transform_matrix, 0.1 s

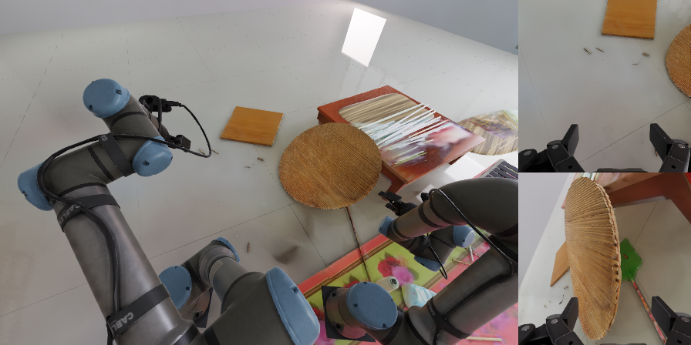R 448 -521 221, 78 36 -51, -20 -63 -75, 88. L 375 348 549, 48 0 -88, 0 -100 0, 88. Camera -106 35 1035, 63 3 -77, 7 -100 1
right matrix: 0.595 -0.198 0.779 0.448 -0.684 -0.633 0.362 -0.521 0.421 -0.748 -0.512 0.221; gripper: 0.088
left matrix: 0.876 0.000 0.482 0.375 0.001 -1.000 -0.001 0.348 0.482 0.001 -0.876 0.549; gripper: 0.088

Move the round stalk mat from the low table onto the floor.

right matrix: 0.594 -0.180 0.784 0.456 -0.684 -0.626 0.374 -0.520 0.424 -0.758 -0.495 0.219
